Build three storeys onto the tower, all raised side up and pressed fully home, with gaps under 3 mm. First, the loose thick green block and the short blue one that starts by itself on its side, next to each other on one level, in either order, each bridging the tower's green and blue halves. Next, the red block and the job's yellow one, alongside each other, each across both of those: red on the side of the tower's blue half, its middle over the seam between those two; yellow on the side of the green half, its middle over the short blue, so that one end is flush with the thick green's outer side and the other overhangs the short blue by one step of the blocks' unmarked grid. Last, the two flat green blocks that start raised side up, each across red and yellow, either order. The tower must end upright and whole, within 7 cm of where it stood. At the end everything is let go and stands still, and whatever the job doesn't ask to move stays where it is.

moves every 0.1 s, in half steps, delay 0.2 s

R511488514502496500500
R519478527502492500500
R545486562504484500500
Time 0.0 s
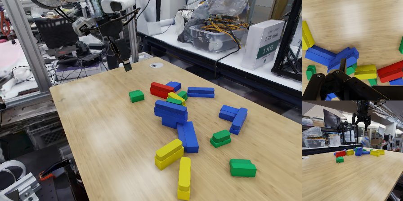C533 R471561398517599501460506591088e391454310

R568500591504478500500
R592530620504474500500
R608556639506472500500
R617578651506472500500
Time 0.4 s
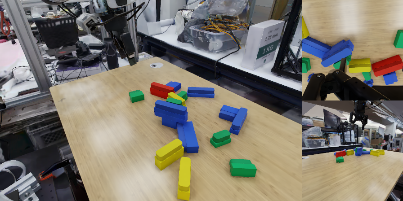C533 R478560409518598506452504587088e400456316

R619590655506472500500
R619598653504472500500
R617602651504474500500
R613608649506474498500
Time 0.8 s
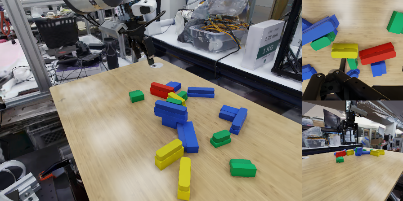C533 R491570425517598510442502582088e416463328

R609614647506474496500
R604624639506476496500
R602632632506476494500
R589634614504480494500
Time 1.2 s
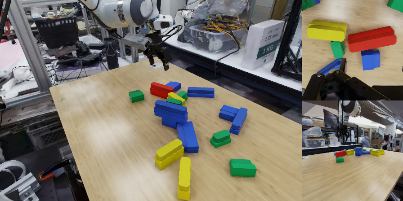C533 R506588446516598515432499574088e435481343

R578634595504482494500
R559612569504486494500
R546590550502490492500
R534552533502494492500
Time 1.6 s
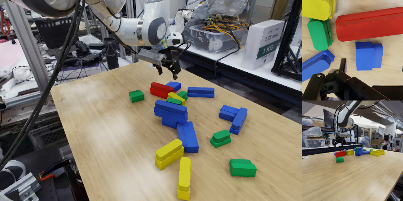C533 R513606456514597518428498569088e443496351

R525520523500496492500
R521500515500496494500
R516492509500496494500
R514494505498496494500
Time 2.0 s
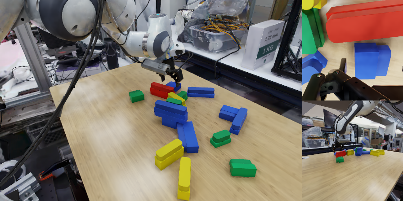C533 R515613460515597519427498568088e446505355

R512498501498496496500
R510500502
R506502500
R504504500
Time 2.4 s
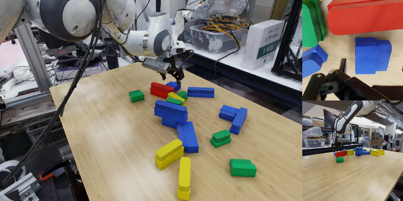C533 R517612460516597520426499567088e446505355

hold
hold
hold
R498498496
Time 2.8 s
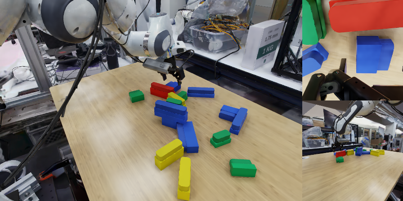C533 R517612461517597519425500567088e446506356

R498498496
hold
hold
hold
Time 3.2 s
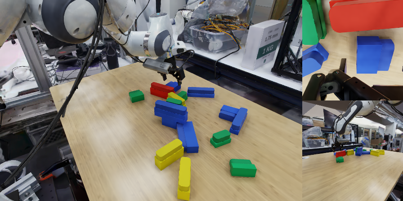C533 R517613460517597519425500567088e446507356

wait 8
R500504504
R502512510
R505522514
R507530516
R507536516
R509540516
R509536512
R509528512
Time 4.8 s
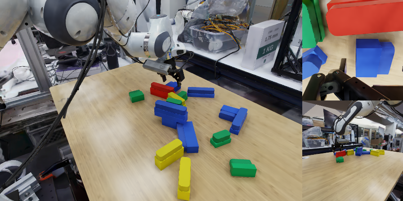C533 R517615461516597518425500567088e446508356

R509520512
R511514512
R511510514
R511510514
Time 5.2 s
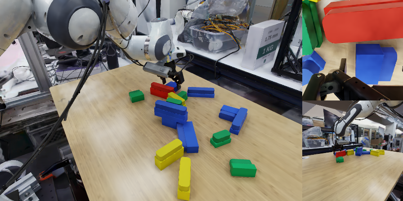C533 R517618460515597517425500567088e446510357

R511510514
R509512512
R506510510
R506506508
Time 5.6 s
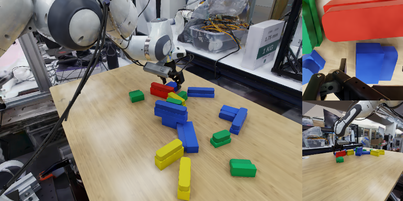C533 R517618461516597518425500567088e446511357

R504502504
hold
hold
R498496498
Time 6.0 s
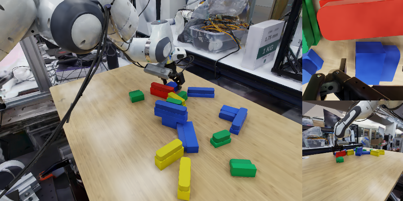C533 R518619462517597519425500567088e447512358

hold
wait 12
R498498498500502500460
R498498498500502500460
R500498498500502500460
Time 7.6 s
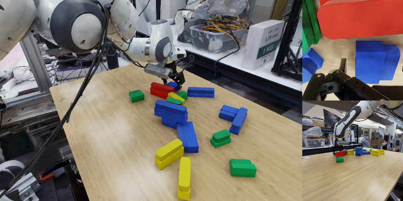C533 R518619462517597519425500566086e446512358

R500500500500502500464
R502500500500502500474
R502500500500502500484
R502478500500502500486
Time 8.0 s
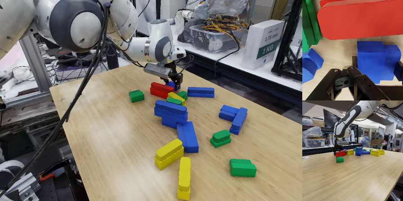C533 R518619462517597519425500567054e446511358

R502452500500500498486
R496406492500508500486
R487370483498514502490
R456362448496532504490
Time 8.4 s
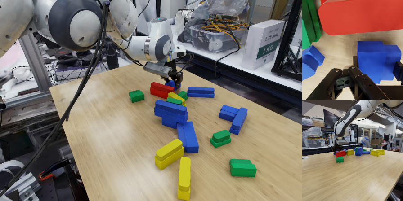C533 R518614463518596520426500568054e445507357

R428368415494546508490
R396418381492558510490
R377462357490566510490
R369512348492568508490
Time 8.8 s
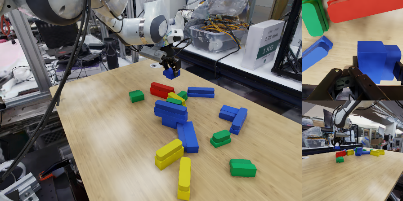C533 R514595458521596517440499580054e439493352

R367540350496568504490
R374564360500566500490
R380576367500564498490
R393580387502558496490
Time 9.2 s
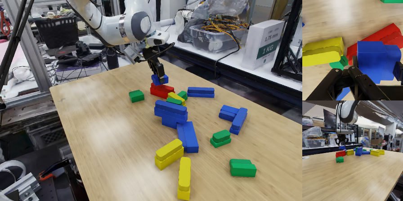C533 R497599437522597506472501596054e429478347

R406578404502550496490
R433566437502538496490
R456554462502526496490
R479534489504514496490
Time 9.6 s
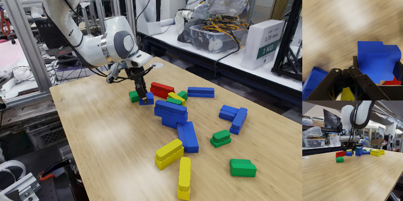C533 R482613419524597498501502600054e422474346

R494522506504506498490
R501516516
R505512520
R505512522
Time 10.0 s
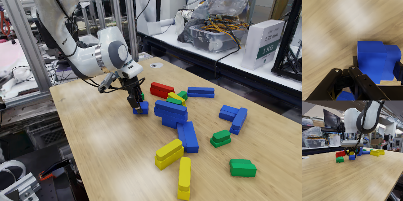C533 R479617415524597497509500600054e420473346

R505514524
R505514524
R505512524
R505512524
R505510526
R505510524
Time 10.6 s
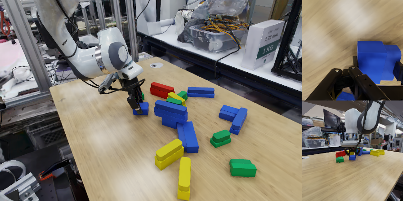C533 R479618415524597498509500600054e421474347

R507508520
R507506514
R506502508
hold
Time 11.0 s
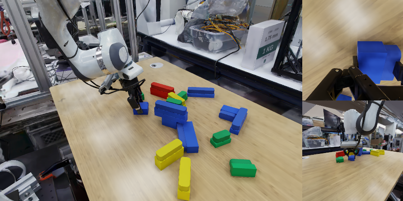C533 R479619418525597499507499600054e421475348

hold
R498502494
R498502494
R498502494
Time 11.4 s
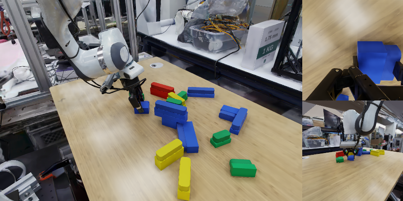C533 R480619419525597499507499600054e421475349

R498502494
R498502494
R498502494
R498502494
R498502494
R498502494
R498502494
R498502494
R498502494
R498502494
R498502494498500500535
R498500494498500500535
R498500494498500500534
R500492502500498500525
R502460510502498498516
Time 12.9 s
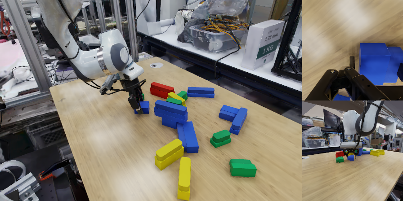C533 R479620417525597497508501600073e421475349

R504436510502498498507
R502428510486480505500
R500430506470460511500
R494442510457442520500
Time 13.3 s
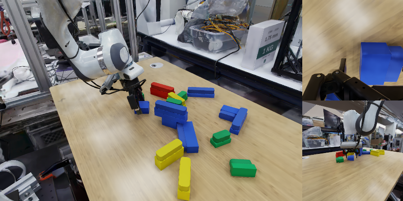C533 R480617417526597496505502600088e421475348

R495456514449432528500
R497470516448426536500
R499484522448424544500
R501498526450424550500
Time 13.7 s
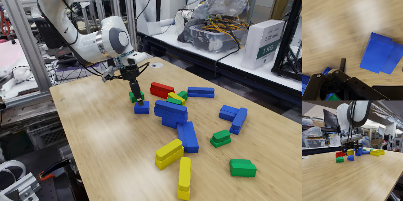C533 R479609416521595478473527592088e421475348

R503506530450424556500
R501510532453426562500
R502512536455430566500
R502514538457434570500
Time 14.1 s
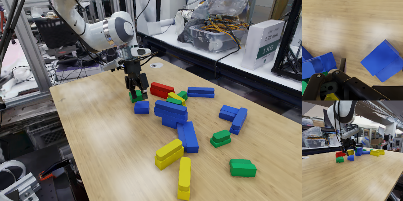C533 R479607415513589456434540563088e425482354

R502516538459436574500
R504520536465442574500
R506524536469450569500
R507528532479462557500
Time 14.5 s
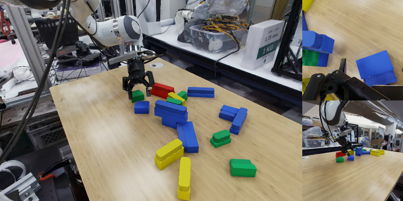C533 R478607416503578438407525527088e430497362

R507528532484472545500
R505522530493484528500
R505514526499492518500
R505506524502496510500
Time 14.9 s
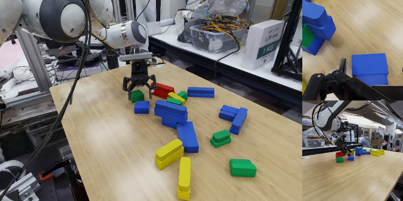C533 R478610417497570428401505509088e433512368

R505500520504498508500
R505498516504498506500
R503498514504500506500
R502500510
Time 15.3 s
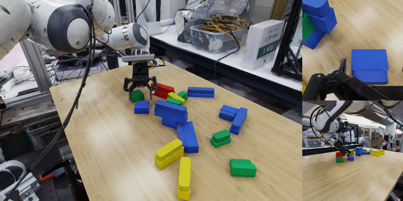C533 R478611419496569428400502507088e433518370

R502504506
R502504502
R502504498
hold
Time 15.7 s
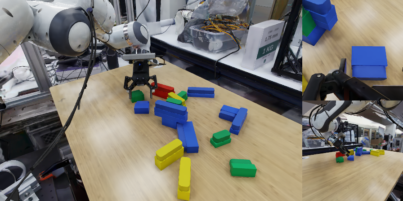C533 R478611421495570429400500507088e433519370

hold
hold
hold
hold
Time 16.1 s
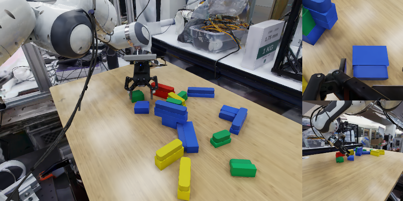C533 R479611420494570429400500508088e434520370

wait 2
R504502498
R508508498
R508516492
R507524488
R505532484
R505536480
R505538482
R503534482
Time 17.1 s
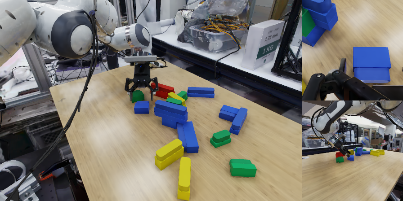C533 R479613418494569428400499508088e434520370

R501528484
R499522486
R499514488504500496500
R498508490504502496500
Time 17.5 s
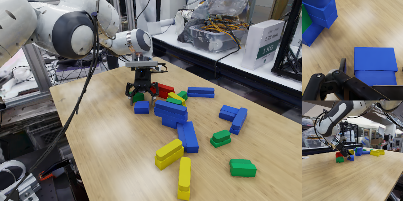C533 R479618416493569428400498507088e435520369

R500502492504502494500
R500500494504502494500
R500498496504502494500
R500498496504502494500
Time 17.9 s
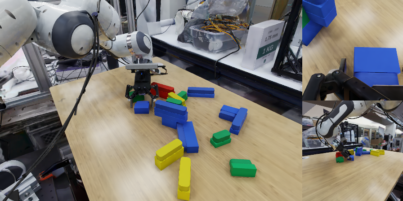C533 R479619415494569428400498507088e435519369

R500500496504504494500
R500498494
R498500494
R498502494
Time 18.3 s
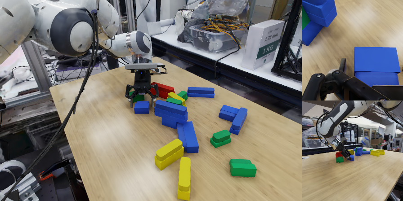C533 R479619415495570429400500507088e435517369

R496504496
R498504498
hold
hold
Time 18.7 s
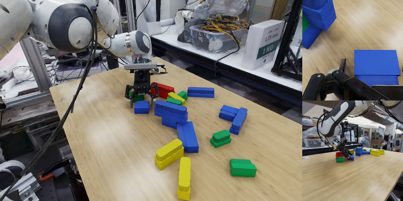C533 R479619414495570429400501508088e436516368

hold
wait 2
R500500504502500502461
R500500504502500502461
R500500504500500502464
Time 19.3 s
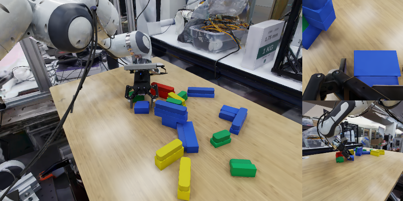C533 R479619414495570429400501508086e436516368

R500498502500500502474
R500498502500500502484
R500500500500498502486
R500478500500502494486
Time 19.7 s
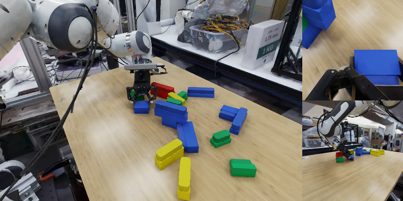C533 R479619415494571429400501508064e436515368

R502458498501506488486
R510428494505516470490
R513404487506526454490
R519396475511538435490
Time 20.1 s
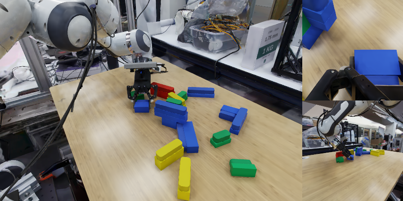C533 R481614416496572431401507513064e435510366

R524396465513544423490
R528410457516550417490
R530422449518552413490
R532438447522554411490
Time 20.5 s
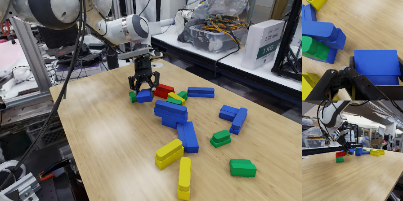C533 R485601415504577436412533534064e432499362

R534446446526554411490
R532456447530554415490
R532460449534554414490
R532466449536556418490
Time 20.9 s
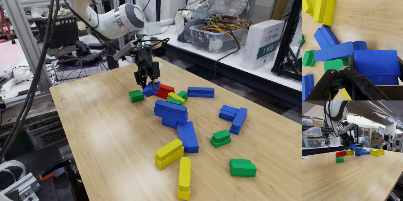C533 R492593410520579443447558562064e426485356

R532470453540556418490
R532476455545556422490
R532482459549554422490
R530488459551552426490
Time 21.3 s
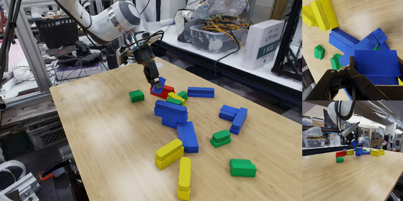C533 R500589404535579450494556583064e421476349

R528494461555552427490
R523504467553546436490
R517510473551540442490
R507518482540530456490
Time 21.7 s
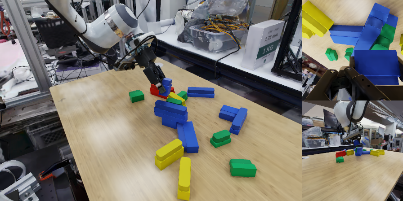C533 R507588399550575458535527590064e418472345

R500522490531520467490
R494516498517510479490
R492506504509502488490
R492500508504498494490
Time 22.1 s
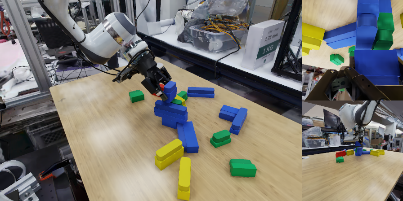C533 R509591395558572462552503585064e418470344

R494498508502494494490
R496498508500494496490
R496498506500494496490
R494498504
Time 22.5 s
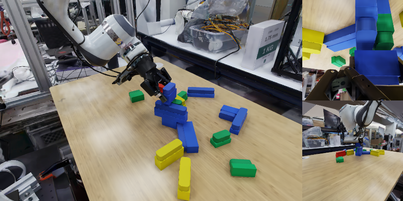C533 R509592396559572463553501585064e417470344

R494498502
R496498500
hold
hold
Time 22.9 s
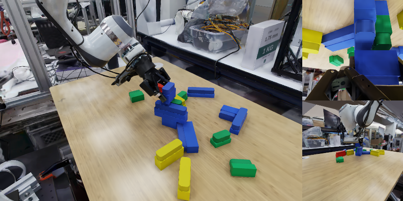C533 R508592396560571464551500586064e417470344

hold
hold
hold
hold
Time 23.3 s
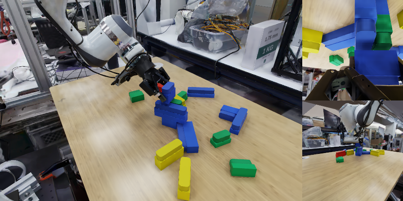C533 R508591396560571464551500586064e417470344

R504508502
R508516504500500498490
R506520502
R504526502
R502528500
R502526502
R504522504
R506516504
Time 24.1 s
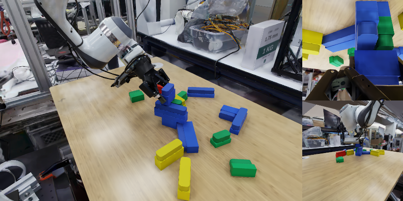C533 R508593396561571464551500586063e417470344

R506514506
R506512506
R506516506
R506518506
R506518506
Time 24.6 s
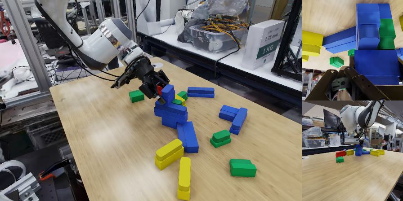C533 R508594395561571464551500586063e417471344

R508514508
R508514508
R508514508
R508518508
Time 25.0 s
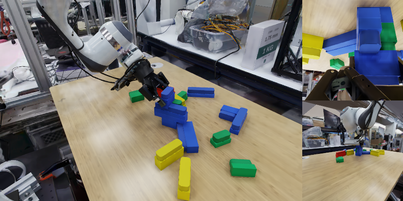C533 R507596395561571464551500586063e417471345

R508522506
R506528506
R506530506
R508526508
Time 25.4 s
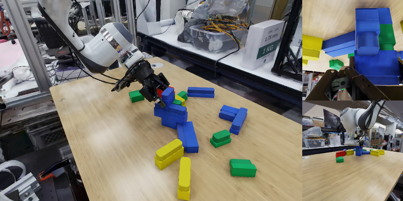C533 R508598395561571464551500586063e418472346

R508524508
R506520506
R506516506
R506516506
